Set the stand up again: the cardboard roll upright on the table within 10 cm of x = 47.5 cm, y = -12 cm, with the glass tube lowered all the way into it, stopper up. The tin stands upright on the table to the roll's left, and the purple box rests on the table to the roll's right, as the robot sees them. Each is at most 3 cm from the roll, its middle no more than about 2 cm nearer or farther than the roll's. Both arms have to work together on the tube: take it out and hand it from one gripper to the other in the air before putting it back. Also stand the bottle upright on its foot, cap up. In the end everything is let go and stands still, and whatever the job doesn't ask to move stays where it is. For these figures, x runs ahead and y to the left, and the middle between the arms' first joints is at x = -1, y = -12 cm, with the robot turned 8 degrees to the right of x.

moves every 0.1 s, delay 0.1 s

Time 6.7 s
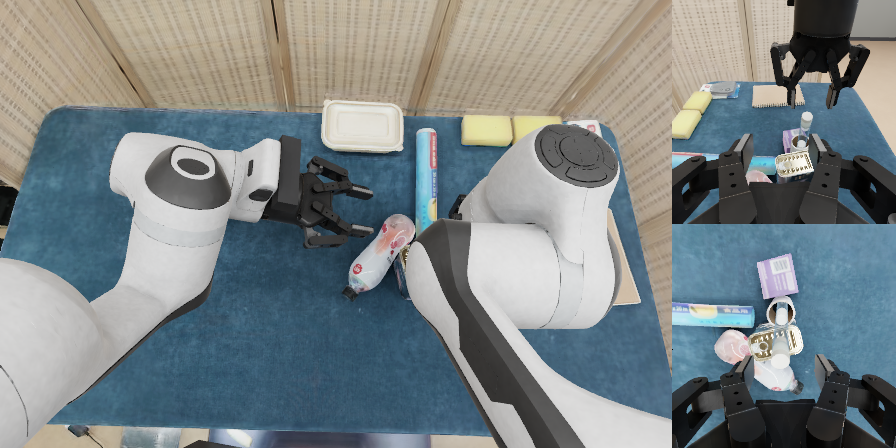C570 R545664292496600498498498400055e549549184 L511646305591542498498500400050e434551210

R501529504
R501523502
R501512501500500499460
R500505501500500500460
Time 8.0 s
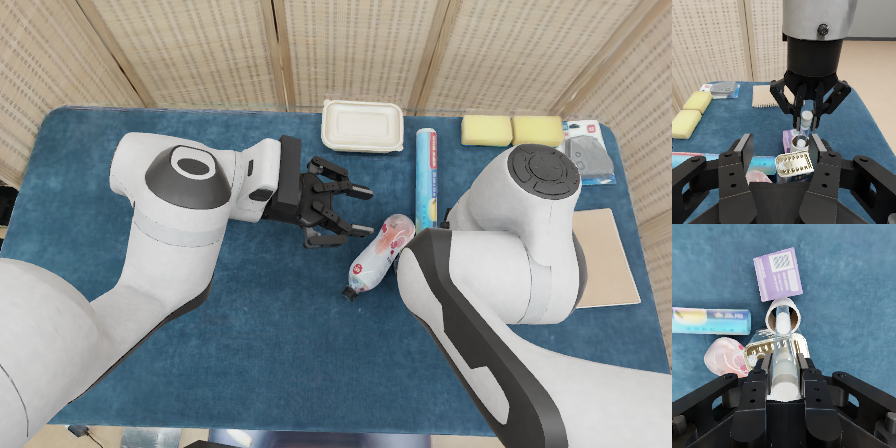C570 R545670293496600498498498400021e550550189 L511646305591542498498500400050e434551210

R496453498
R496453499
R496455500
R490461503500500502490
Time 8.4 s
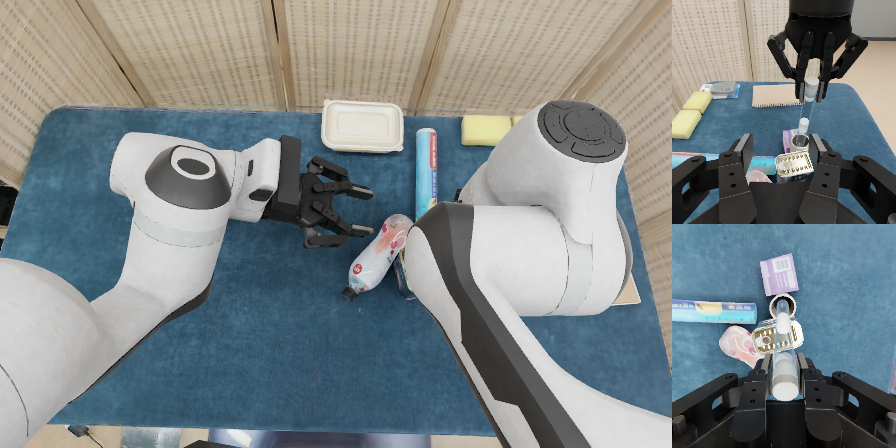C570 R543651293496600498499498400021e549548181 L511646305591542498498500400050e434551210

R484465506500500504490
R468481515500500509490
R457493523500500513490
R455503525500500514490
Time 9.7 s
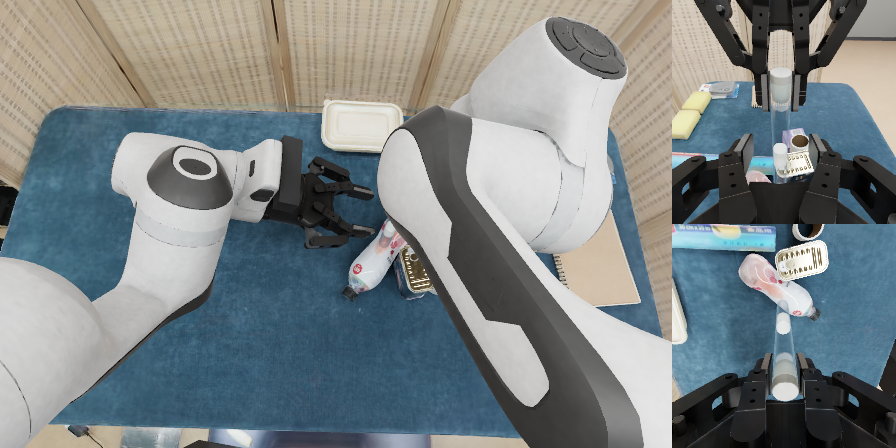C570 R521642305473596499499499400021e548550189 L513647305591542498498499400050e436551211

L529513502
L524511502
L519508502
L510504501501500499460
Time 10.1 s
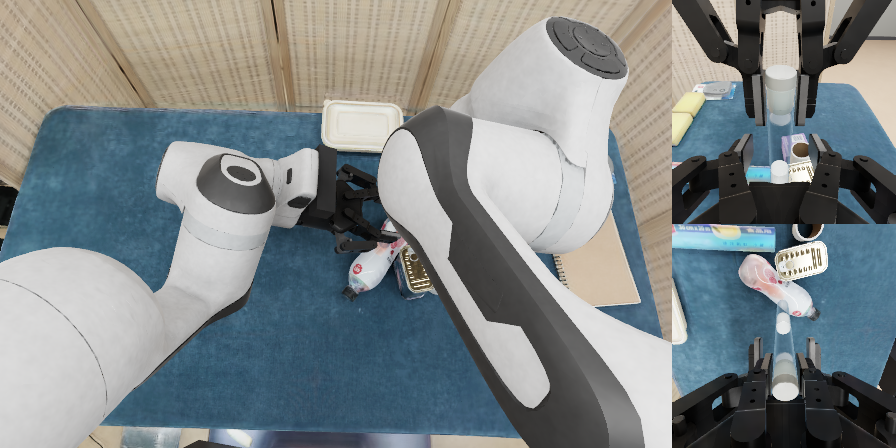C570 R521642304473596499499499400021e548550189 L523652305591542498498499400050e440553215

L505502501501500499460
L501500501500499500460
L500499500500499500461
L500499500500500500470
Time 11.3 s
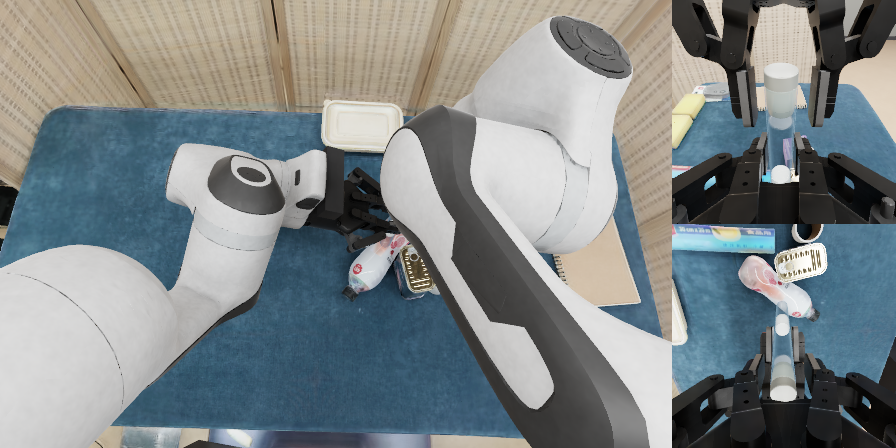C570 R524642304474596499499499400045e549550189 L524652305591542498498500400021e440553215

R524503499500500499527 L486501500
R524513497501498497519 L467500499
R523522494501496495511 L454498498
R522533490501494493500 L443499498
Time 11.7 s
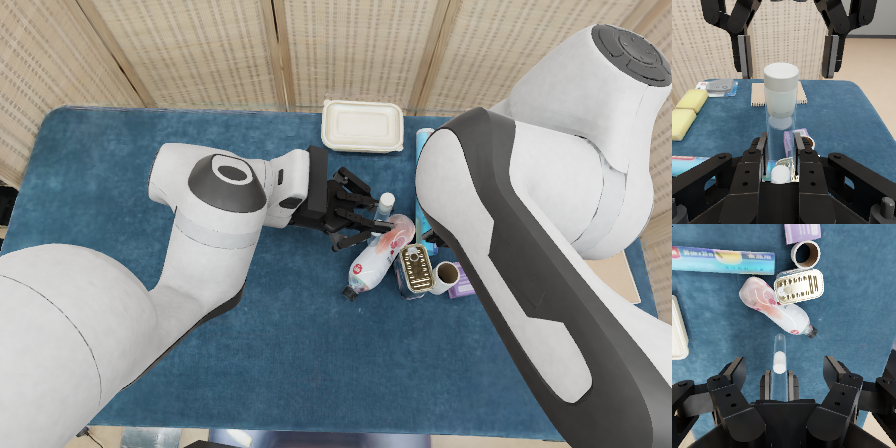C570 R534646302477597498502499400072e550550188 L513653306590543499498500400021e437552215

R523537490502494492500 L443499498
R523540490502494492500 L445500498
R523541489502493492500 L445499497
R522539491502494493500 L444499497
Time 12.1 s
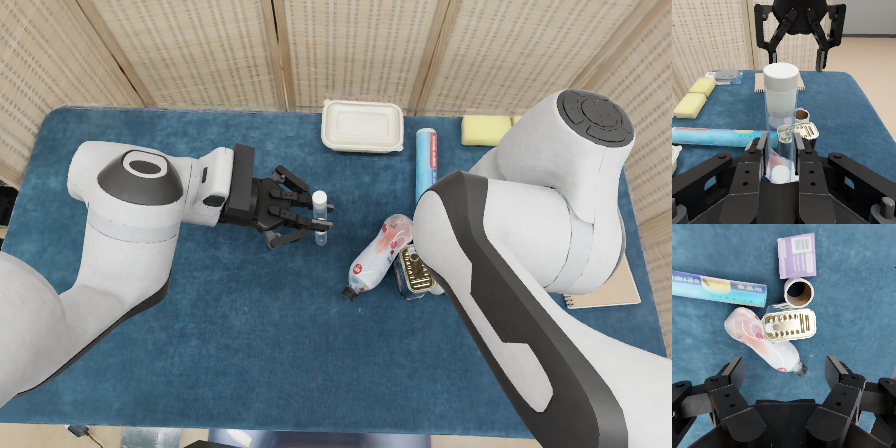C570 R543662296489599497512499401072e550550189 L489653306590543499498500400021e431551213

R521538492502494493500 L443499498
R518538494501495494500 L444500498
R514537496501496495500 L444500499
R509531499501498497500 L445500499
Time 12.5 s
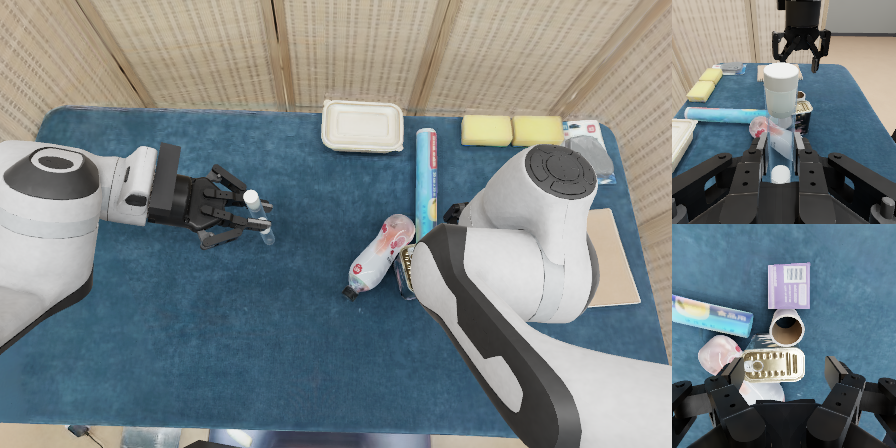C570 R550678293497600498519498402072e551551193 L465653306590543499499500400021e425552214

R507525499501498497500 L444500500
R504512501 L445500500
R502503502 L444500499
R500498502 L454500499
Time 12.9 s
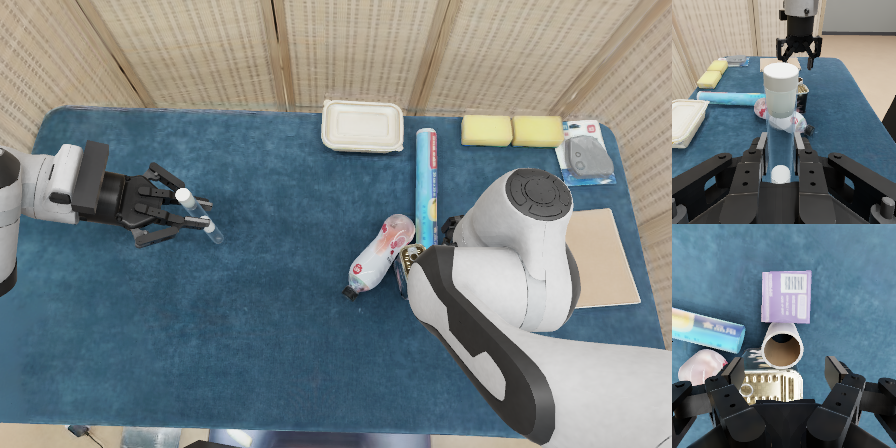C570 R552685292500600498521498402072e551553198 L441653306590543499499500400021e422553219

L462500500
L482500500
L495501500
L503500499
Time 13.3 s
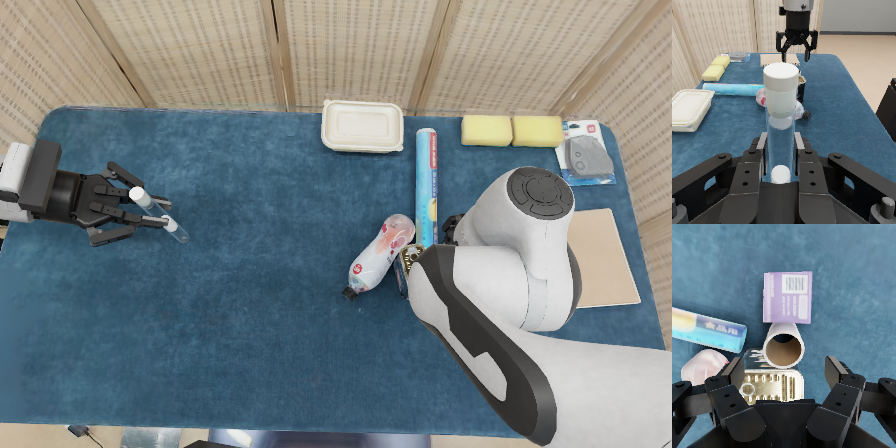C570 R552684292500600498521499402072e551553197 L431653307591542498498500400021e420555223

hold
hold
hold
R501510501
R502519501
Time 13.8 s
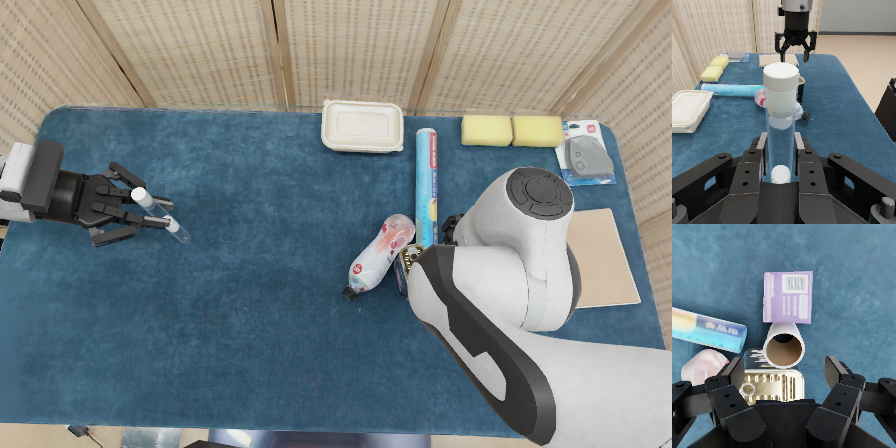C570 R552685292500600499520499402072e551553199 L432653307591542498498500400021e420555222

R503531501
R502535500
R501530500
R500525501
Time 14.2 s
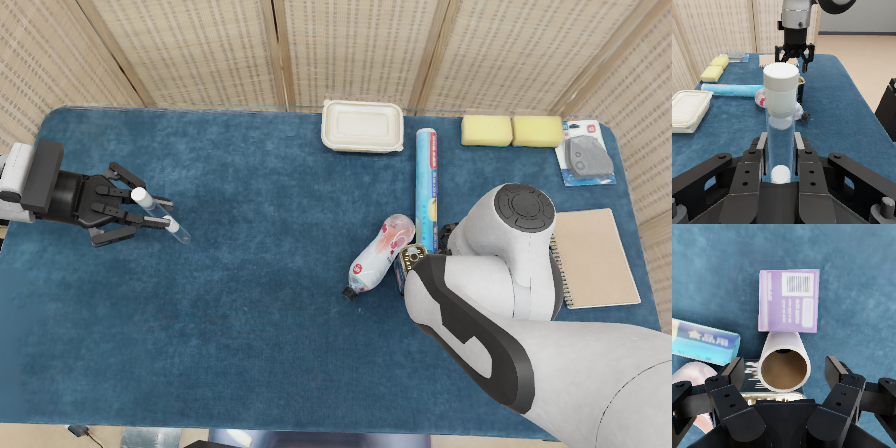C570 R553699292500600498521498402072e552557206 L432653306591542498498500400021e420555222

R500512501501500500460
R500504501500500500460
R500499500500500500460
R500498499500500500460
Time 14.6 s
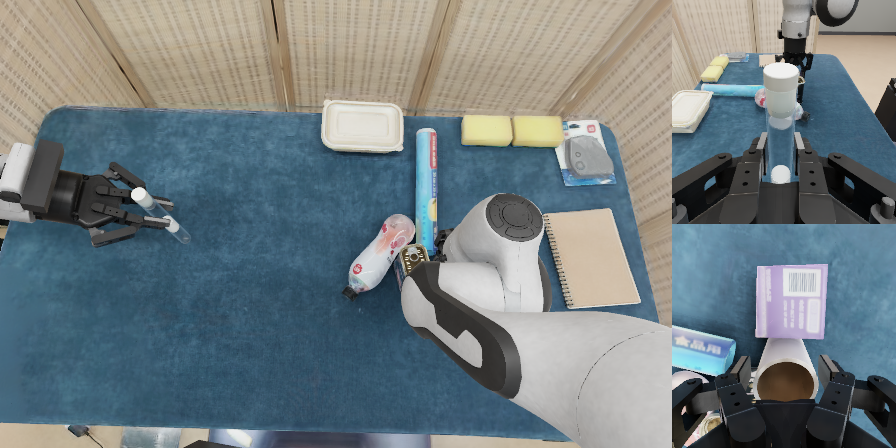C570 R553702293500600499521499402052e552559210 L432653306591542498498500400021e420555222

R500499499500500500460
R500499499500500500460
R500500500500500500460
R500487500500500500460
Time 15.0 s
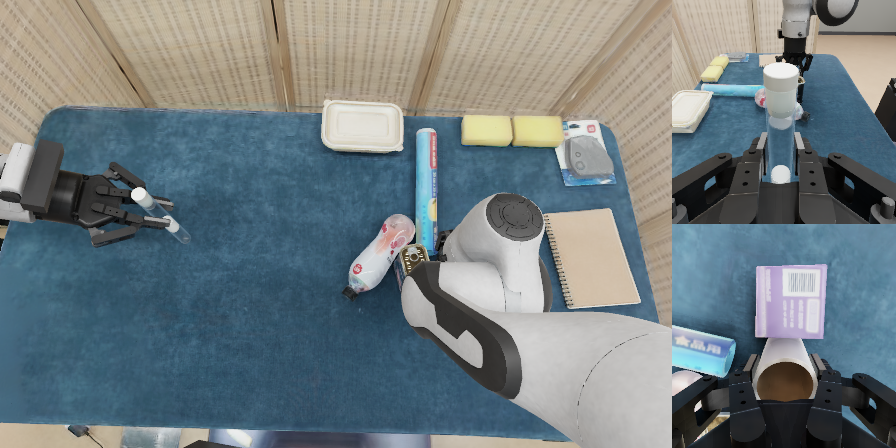C570 R553702293500600499521499402044e552558208 L432653306591542498498500400021e420555222

R500475500
R501458499
R500453498
R502452498
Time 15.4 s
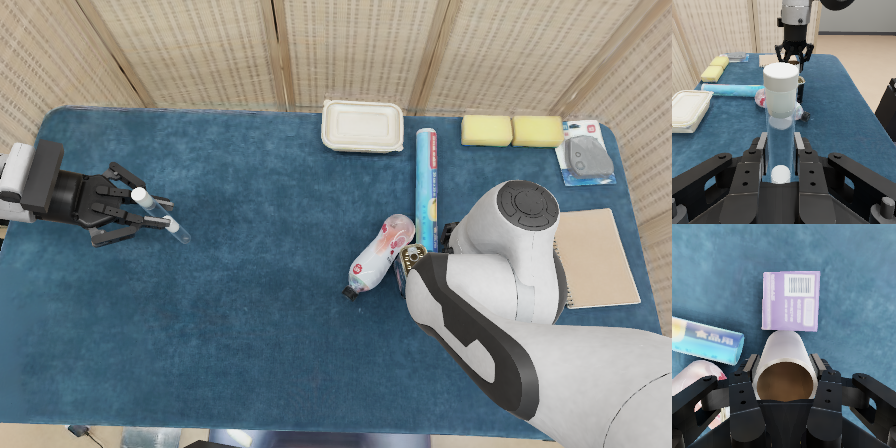C570 R553688293500600499520499402044e552554200 L432653306591542498498500400021e420555222

R502453498
R495461500499501501490
R486467501
R465484505500503500490
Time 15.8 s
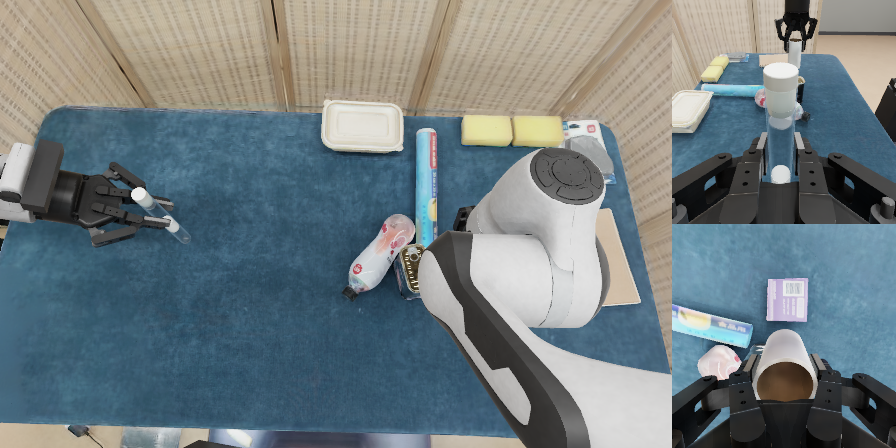C570 R551671293500600499520499402044e550550191 L432653306591542498498500400021e420555222

R451494506500505500490
R440504507500505500490
R441505510499505500490
R444509511500505500490
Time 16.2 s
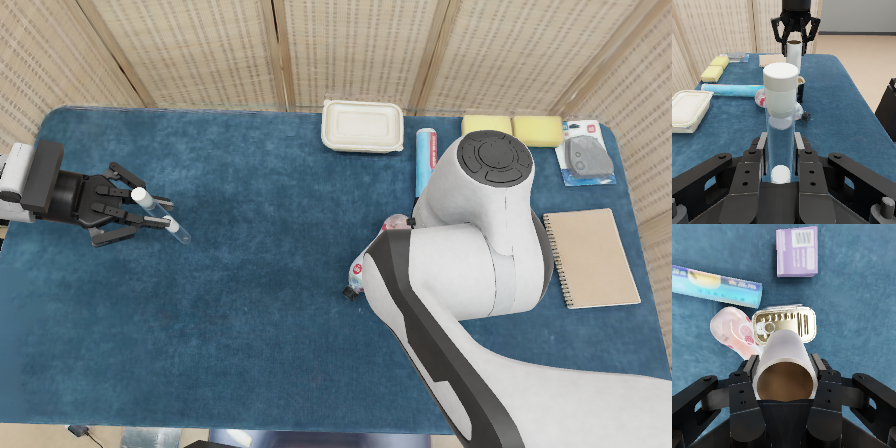C570 R528670296499600499512499401044e547551193 L432653306591542498498500400021e420555222

R444513510500504500490
R447522508500504499490
R448528510500504499490
R449532510500504500490
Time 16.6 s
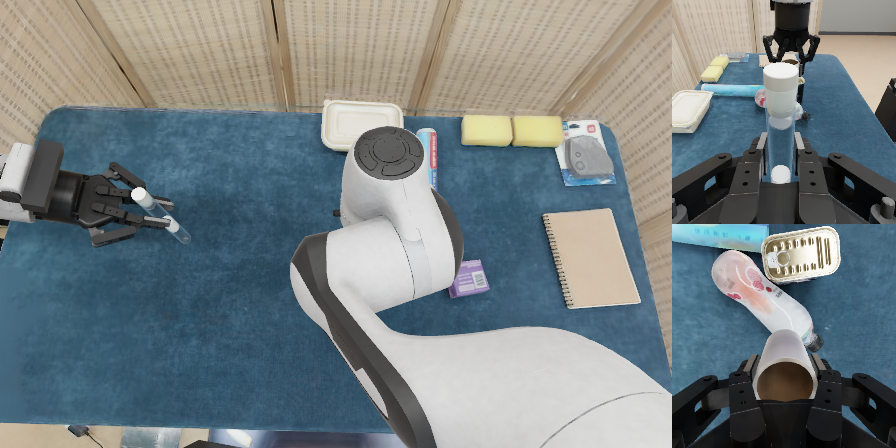C570 R505678300500600499506499400044e541556204 L432653306591542498498500400021e420555222

R449532510500504500490
R450530510500504500490
R449530510500504500490
R457526509
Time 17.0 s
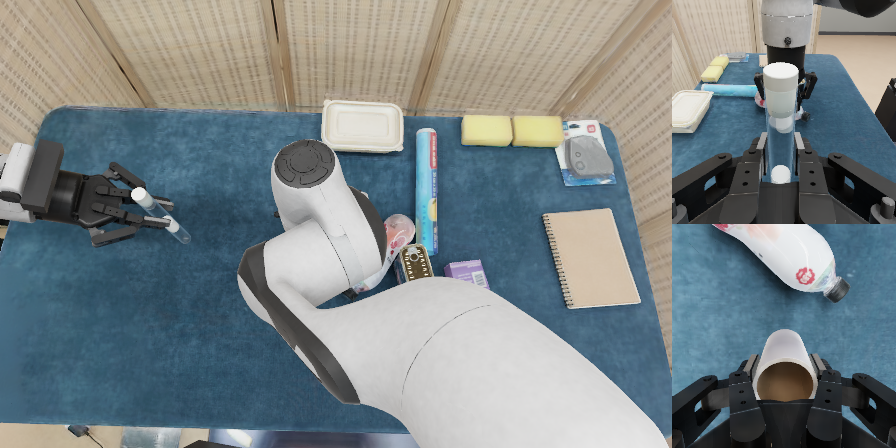C570 R483692304499600499500499400044e534565216 L432653306591542498498500400021e420555222

R466522508500502499490
R484509506
R496502503
R504497501
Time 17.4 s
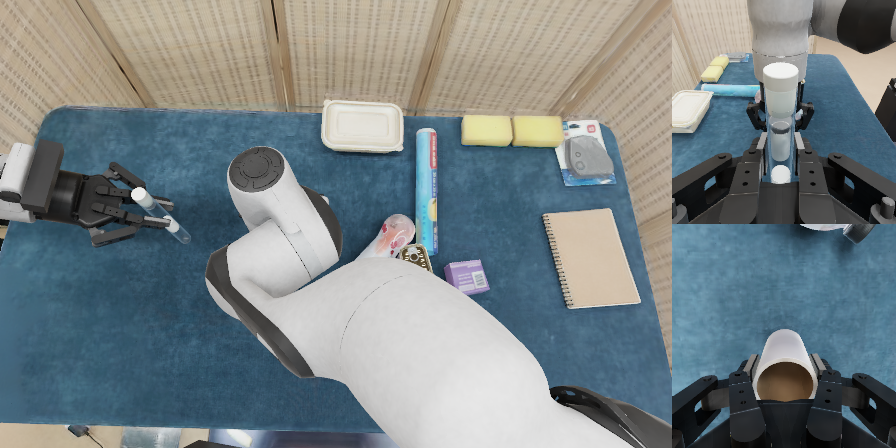C570 R474698306500600499499499400044e529572222 L432653306591542498498500400021e420555222

R503498500
hold
R500505499
R500508500
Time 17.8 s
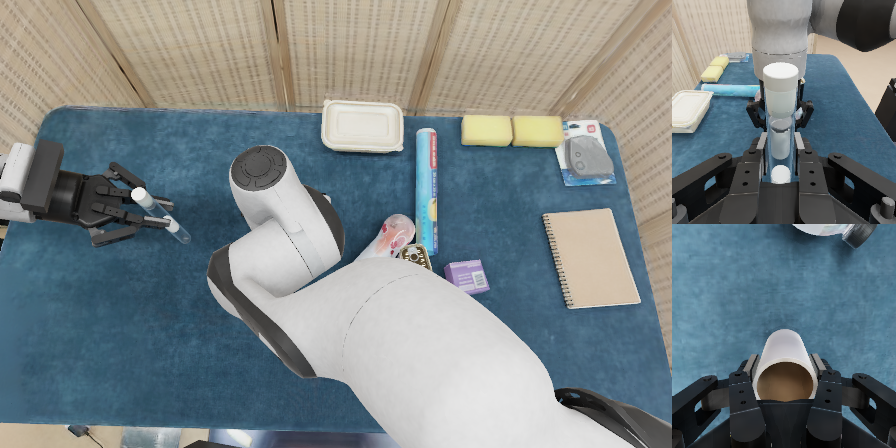C570 R475698306500600499499499400044e529572222 L432653306591542498498500400021e420555222

R500512501
R500513501
R500508501501500500527
R500503501501500500527
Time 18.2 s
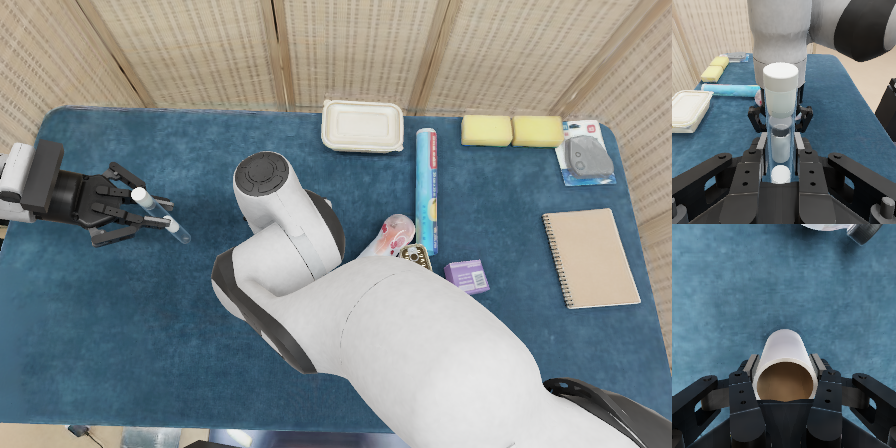C570 R475702305500600499499499400044e529573224 L432653306591542498498500400021e420555222

R500500501500500500527
R501501500500501500522
R500501500500501500514
R500500500500500500506
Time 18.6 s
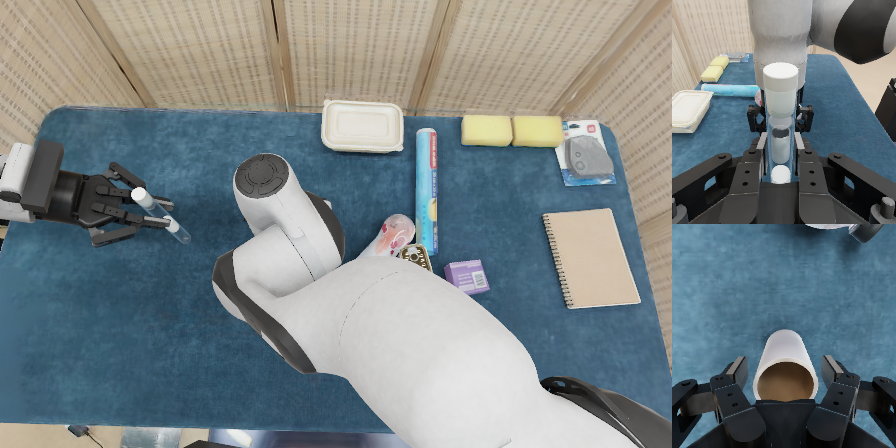C570 R475702306500600499498499400072e528573224 L432653306591542498498500400021e420555222

hold
hold
R500487501
R500474500
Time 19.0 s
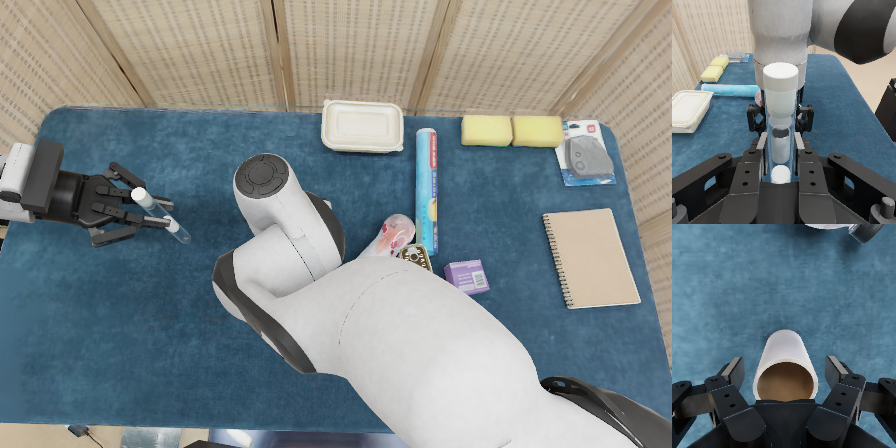C570 R475701306500600499498499400072e529572222 L432653306591542498498500400021e420555222

R504462498500497500508
R508461496499493500508
R522477495499484501506
R531489495499476501500
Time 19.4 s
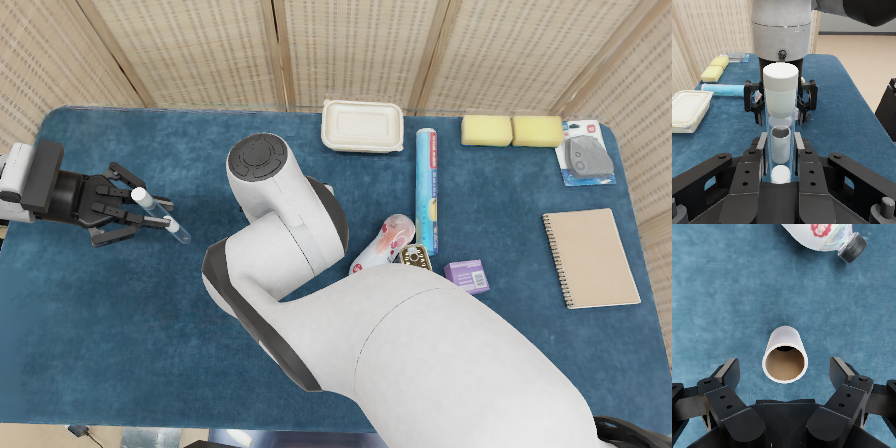C570 R479686305500600499511499401080e533566217 L432653306591542498498500400021e420555222

R539499494499472501500
R538499494500471500500
R538498493500470500500
R538499493500469500500
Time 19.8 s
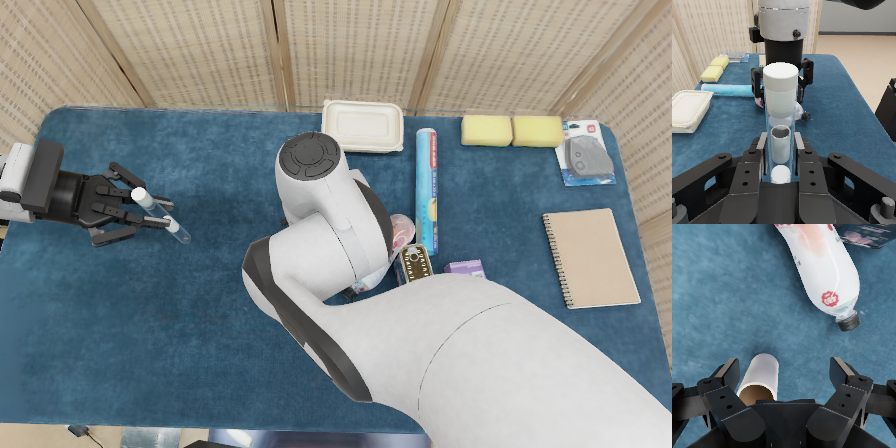C570 R495686303501600499552498415080e540562213 L432653306591542498498500400021e420555222

R539500493500469501500
R539500494500470501500
R539499493500470501500
R538499493500470501500
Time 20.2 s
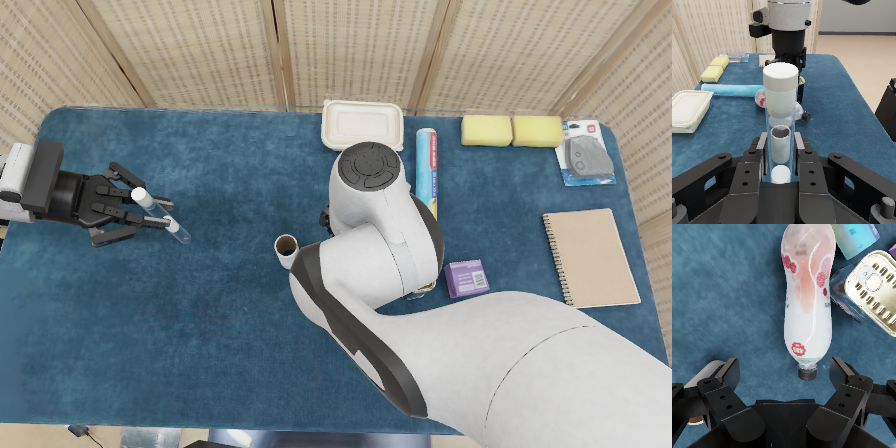C570 R512686300501600499585498447080e546558208 L432653306591542498498500400021e420555222

R537499494500470501500
R538499493500470500500
R538499494500470500500
R538499494500469501500
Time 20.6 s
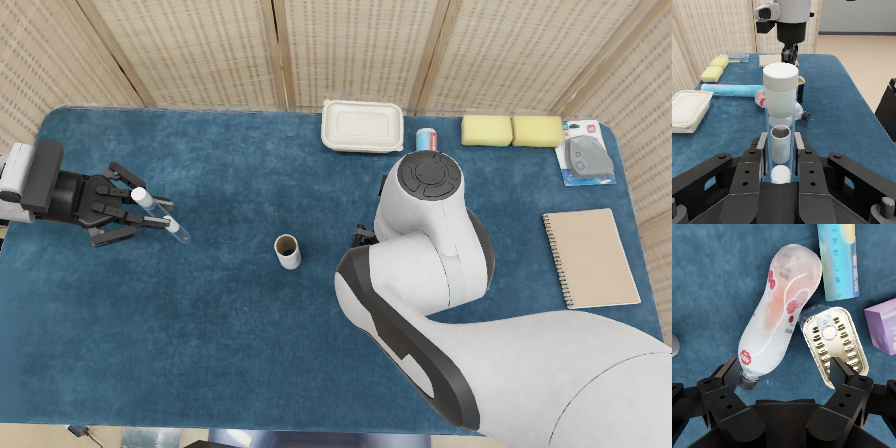C570 R528686298502600499600498490080e550556204 L432653306591542498498500400021e420555222

R532499494500474501500
R526499495500479501500
R511499497500489500500
hold
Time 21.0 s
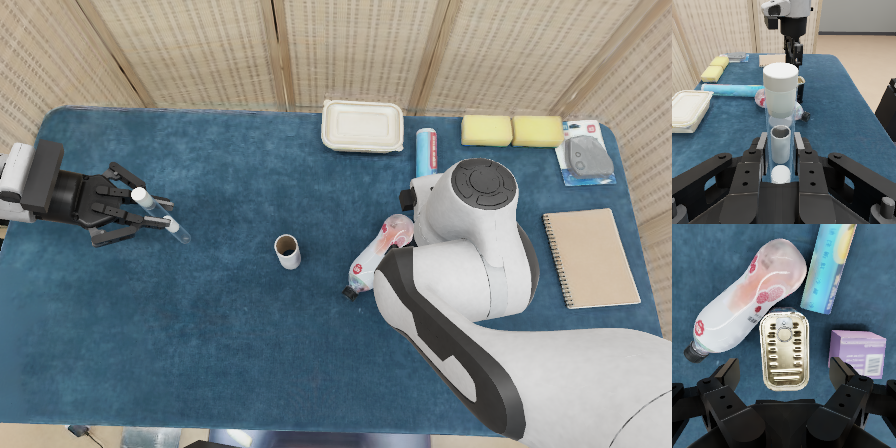C570 R539685296501600500598499520080e552554201 L432653306591542498498500400021e420555222

R497500500
hold
hold
hold
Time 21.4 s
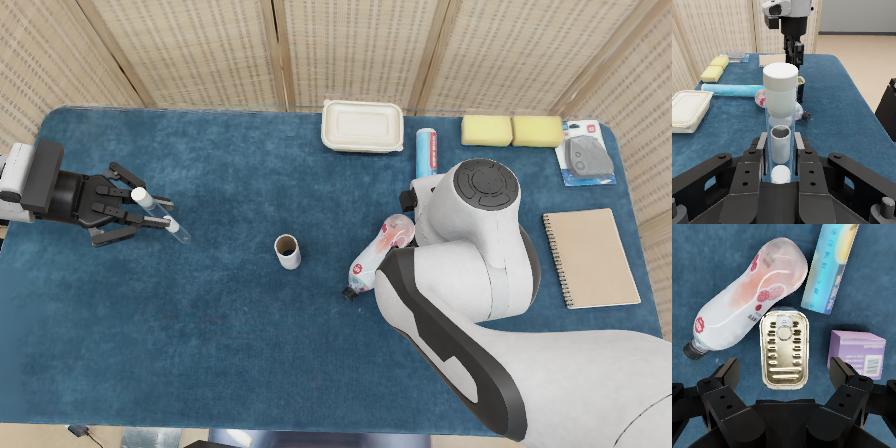C570 R538685296501600500598499520080e553555202 L432653306591542498498500400021e420555222

R500510500
R500520500
R501532501
R501535501
R500530501
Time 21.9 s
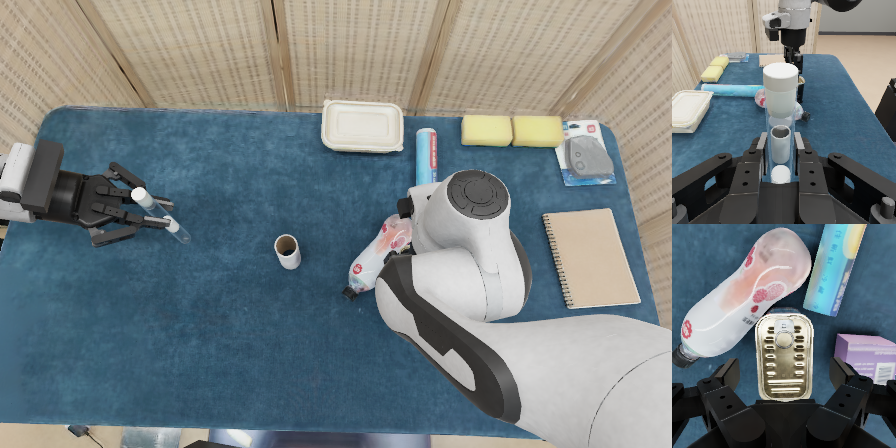C570 R538696296501600499598499520080e554558208 L432653306591542498498500400021e420555222

R499524501
R500512501500499500460
R501505501500499500460
R501500501500500500460
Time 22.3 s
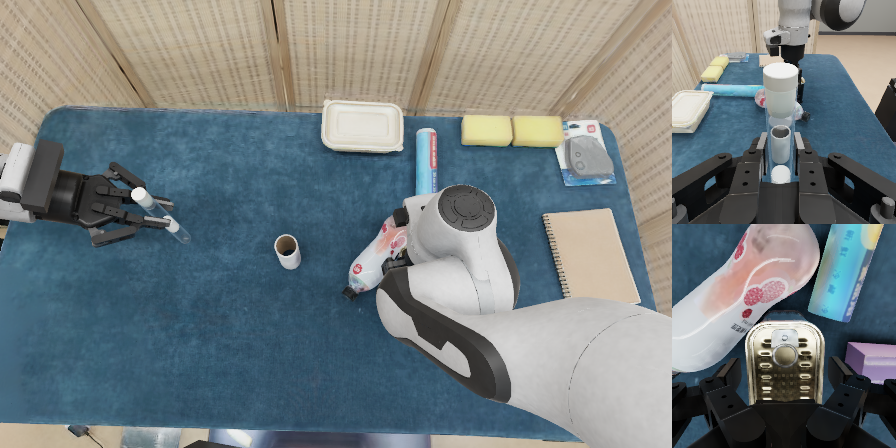C570 R538703296501600499598499521069e556561213 L432653306591542498498500400021e420555222

R500500500500500500460
R500500500500500500460
R500500500500500500460
R500500500500500500460
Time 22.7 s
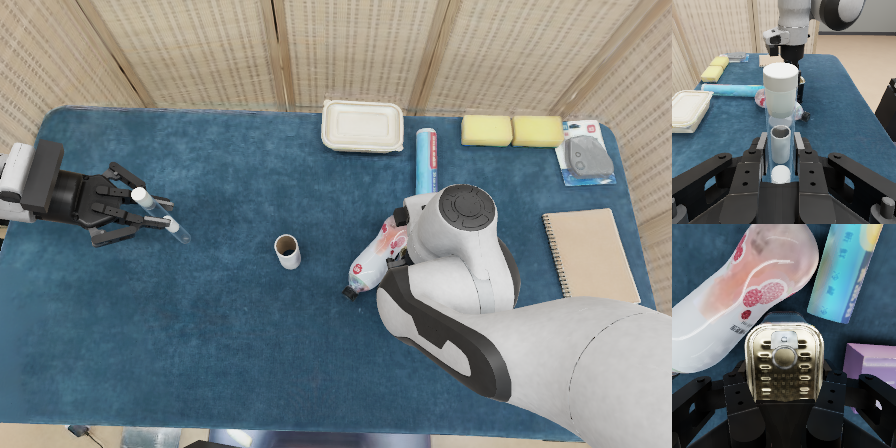C570 R538703296501600499598499521051e556561213 L432653306591542498498500400021e420555222

R500486499500500500460
R501473499
R502455498
R502448497
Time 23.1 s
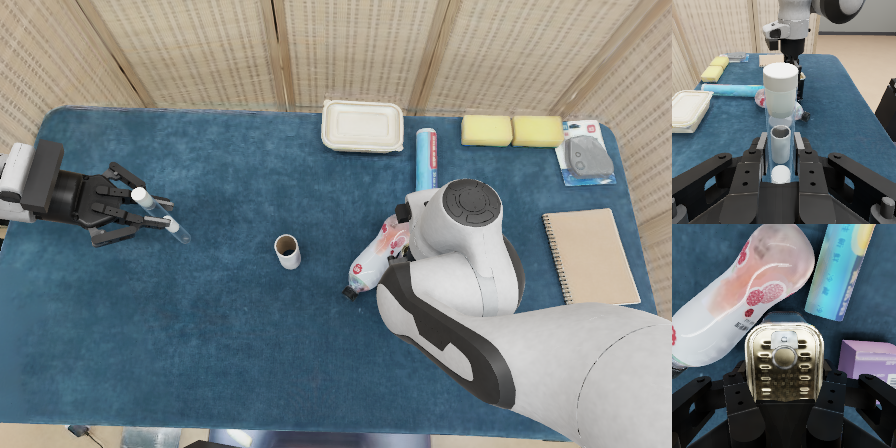C570 R539694296501600500598499521051e554558207 L432653306591542498498500400021e420555222

R495454497500504500490
R489461499500509500490
R473475504500518500490
R463484508499525501490
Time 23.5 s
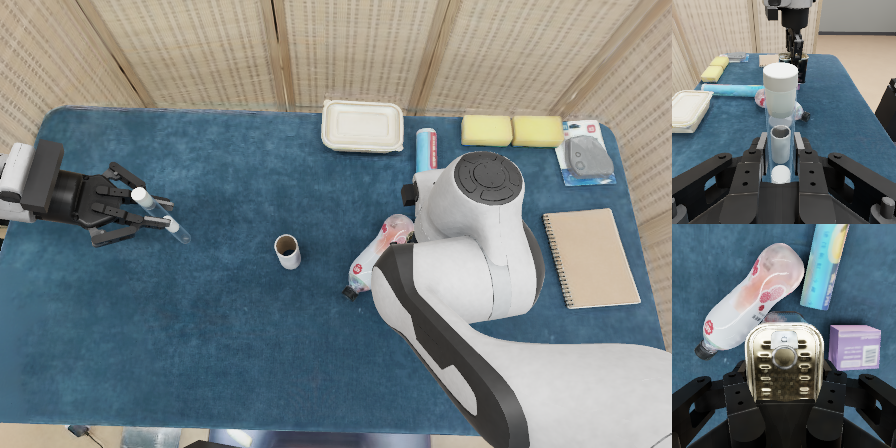C570 R534678296501600500600499506051e550553198 L432653306591542498498500400021e420555222

R455491510500528500490
R456493510500530500490
R457492511500531499490
R456491510499530499490
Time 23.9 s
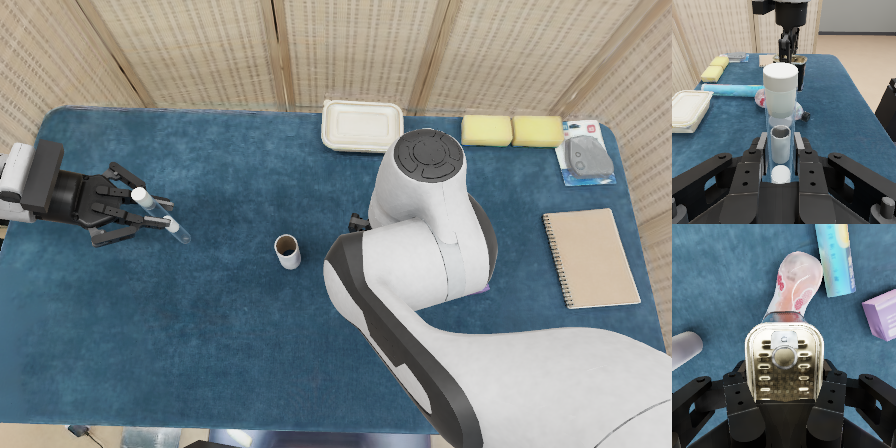C570 R516675300500600499592500462051e547554201 L432653306591542498498500400021e420555222

R456492511500530499490
R456492511500530500490
R452493509500530500490
R448494507500529499490
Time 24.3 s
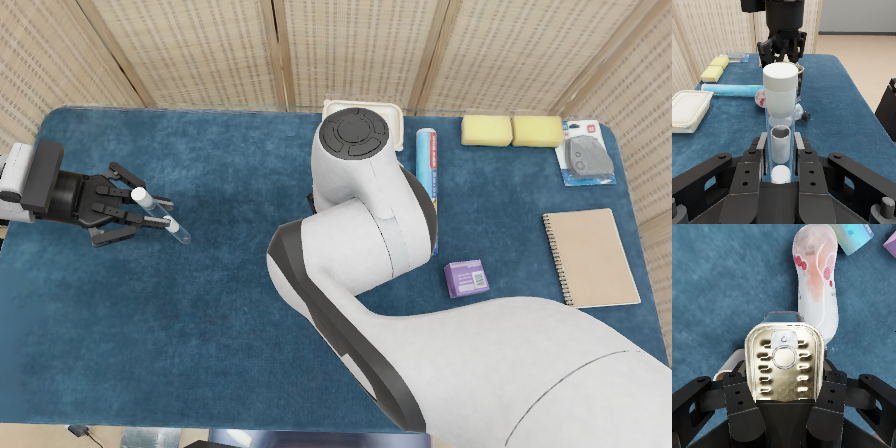C570 R497673305499600499566500425051e542558208 L432653306591542498498500400021e420555222

R441495503500527499490
R438496501500527499490
R438496502500527499490
R439496503500527499490
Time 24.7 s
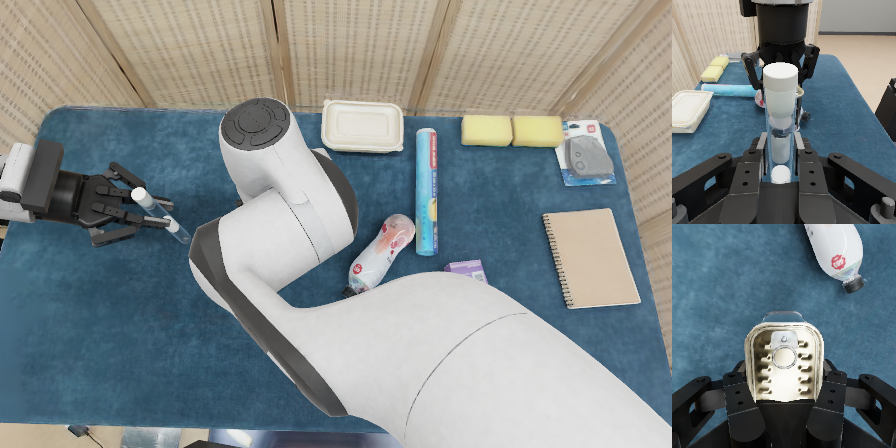C570 R471672305499600499530499405051e534564214 L432653306591542498498500400021e420555222

R445501502500524499490
R452505502500522499490
R474520502500514499490
R490530503500506500490
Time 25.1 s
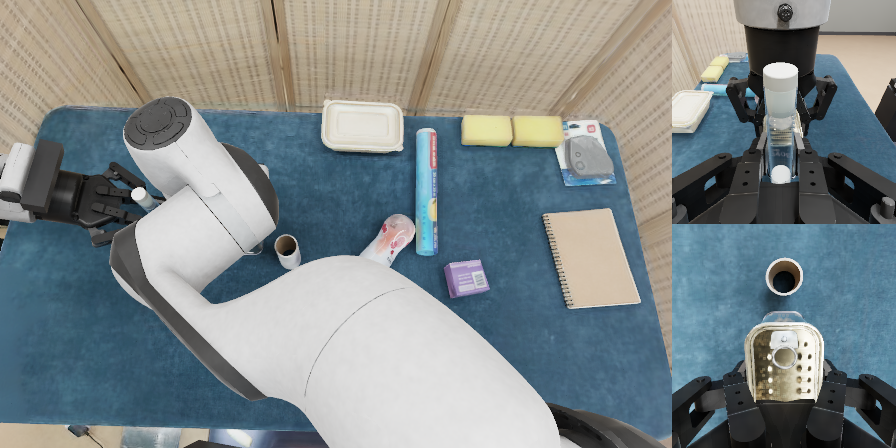C570 R451675305500600499500499400051e525571220 L432653306591542498498500400021e420555222

R506540503
R507542503
R505535500
R503528501
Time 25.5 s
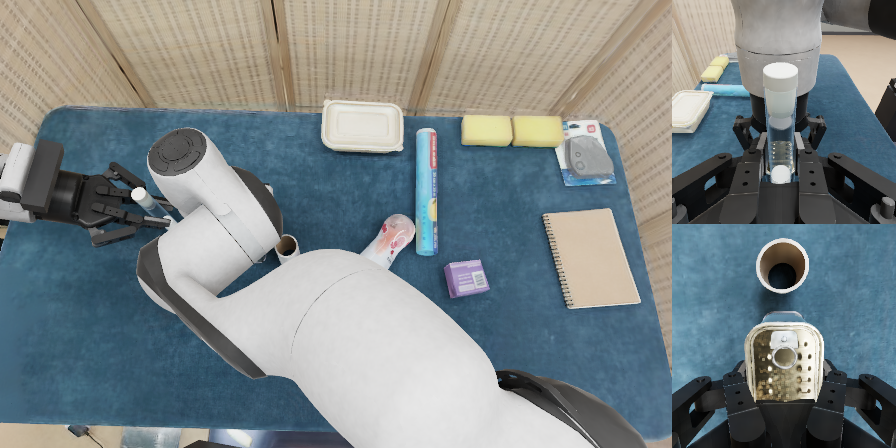C570 R454694306500600498498498400051e523577225 L432653306591542498498500400021e420555222

R501511502
hold
R499494500
R500495500
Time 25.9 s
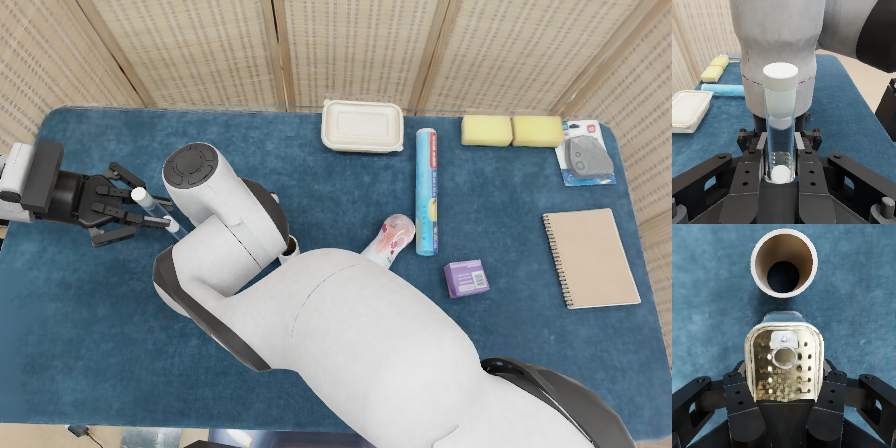C570 R454696306499600499498499400051e522579226 L432653306591542498498500400021e420555222

hold
hold
hold
hold
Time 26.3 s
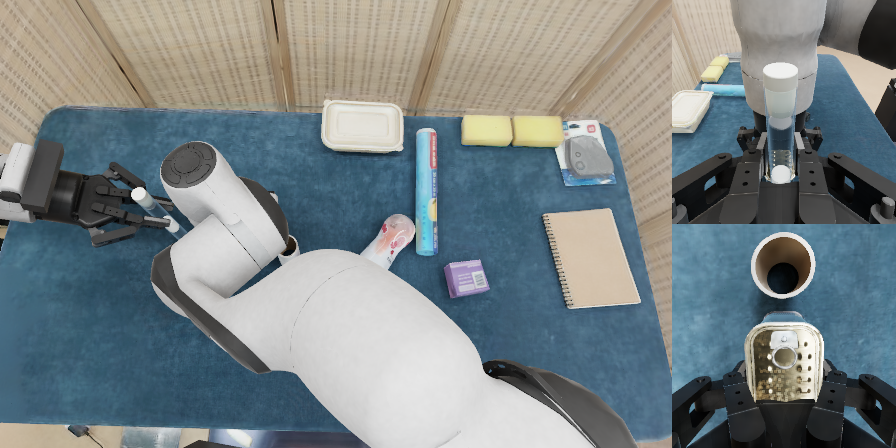C570 R454696306500600499498499400051e523579226 L432653306591542498498500400021e420555222

R503503500
R506506499
R507511499
R506513500
R502513500
R501512501
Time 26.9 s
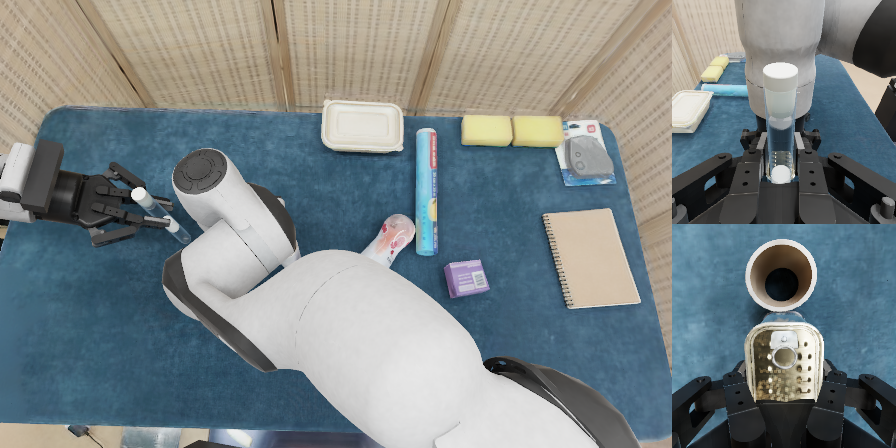C570 R456701305500600498498498400051e523579227 L432653306591542498498500400021e420555222

R500507501501500500529
R500503501501500500529
R500501500500500500529
R501501499500500499523
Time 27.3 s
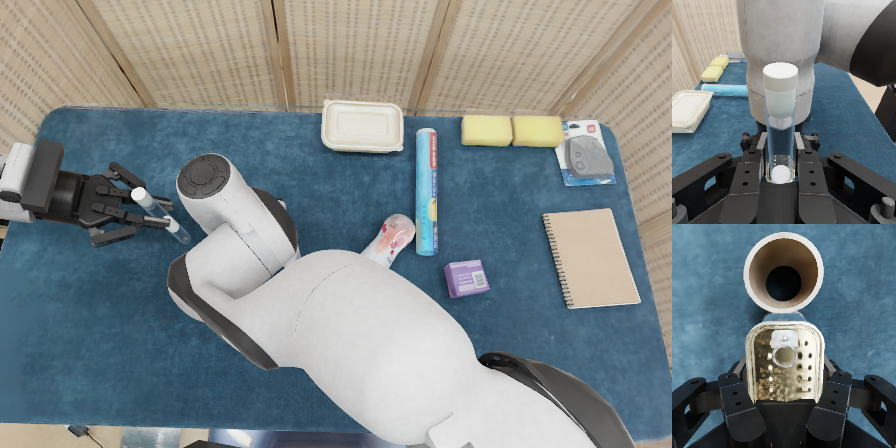C570 R456703306499600499498499400065e522580228 L432653306591542498498500400021e420555222

R501502499500500499514
R501502499500500499506
hold
hold
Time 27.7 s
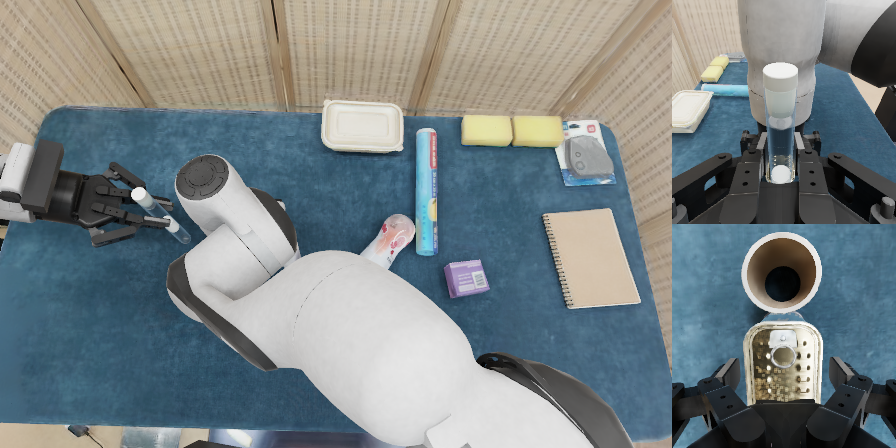C570 R456703306500600499498499400080e523579227 L432653306591542498498500400021e420555222

R500488500
R500474500
R505461499499500500505
R510459497499499501505
R530475496499498501500
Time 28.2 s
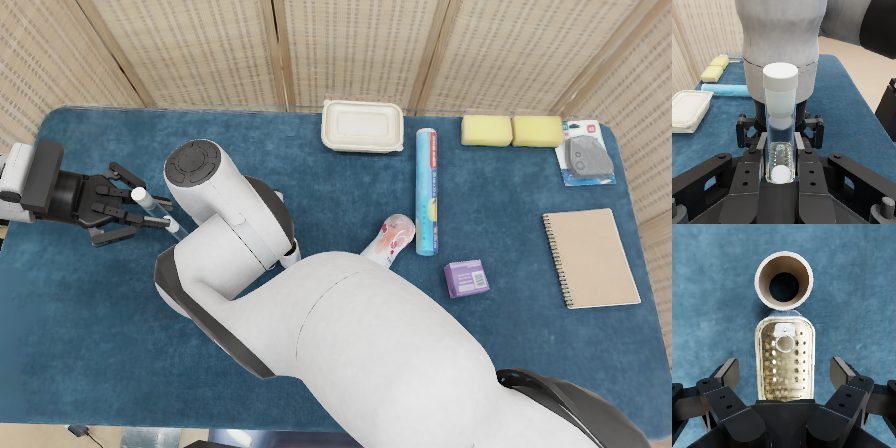C570 R458690306500600499499499400085e526574223 L432653306591542498498500400021e420555222

R545488494500497500500
R558499493499497500500
R559500494500497501500
R561501493500496501500
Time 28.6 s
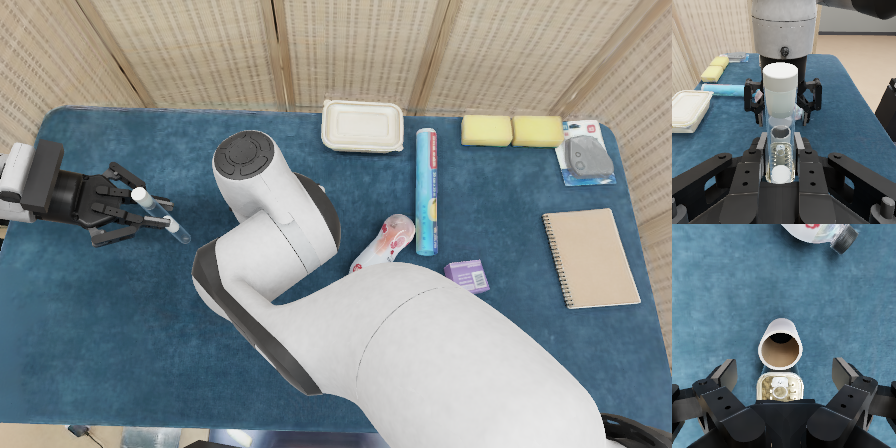C570 R480687304501600498503498400085e534566217 L432653306591542498498500400021e420555222

R561501493500496501500
R561501492500497501500
R560500494500497501500
R560501494501496501500
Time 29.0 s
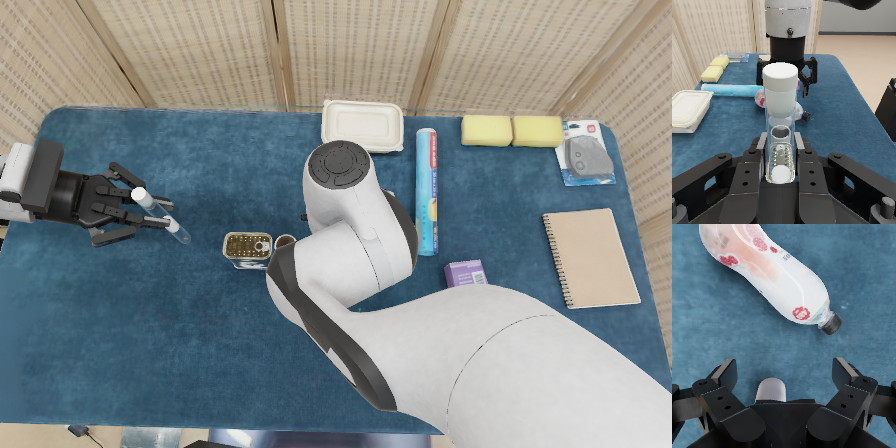C570 R506687301501600499507499400085e542559210 L432653306591542498498500400021e420555222

R560501493500496501500
R560504493500496501500
R560506494500496501500
R559511495501497501500
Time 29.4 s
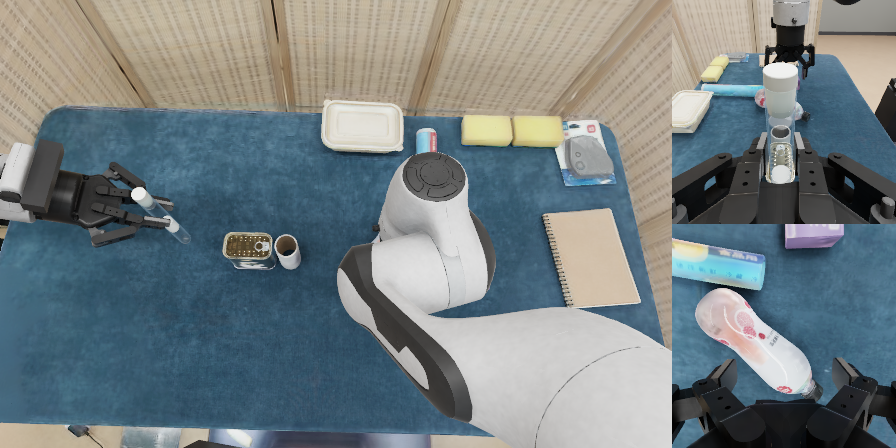C570 R532689298500600499513499401085e549556206 L432653306591542498498500400021e420555222

R558514494500497501500
R558514495500496500500
R557514496500496500500
R549513497501497500500
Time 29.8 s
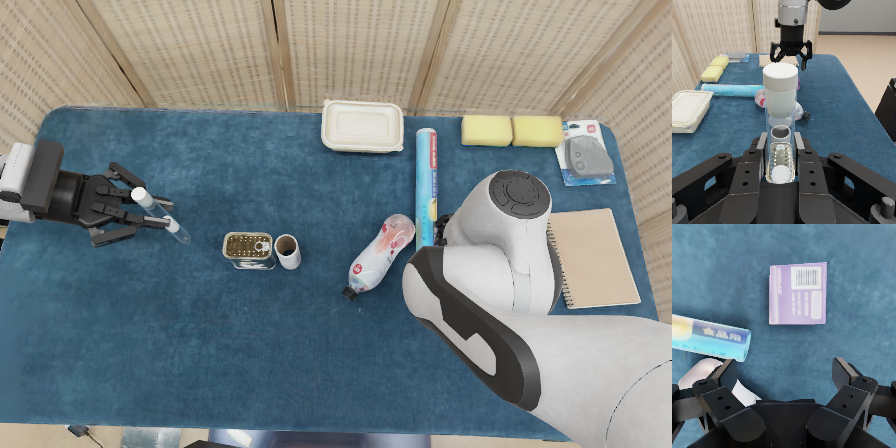C570 R557694295500600498518498402085e555557206 L432653306591542498498500400021e420555222

R540512496501497501500
R518505499
R504501500
R495499501
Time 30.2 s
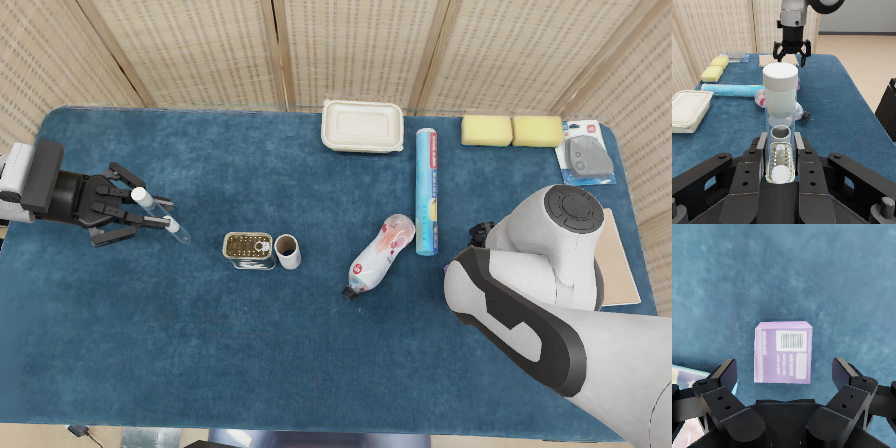C570 R567697294500600499520499402085e559557207 L432653306591542498498500400021e420555222

R497500500
hold
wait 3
R500508500
R500517500500501500500
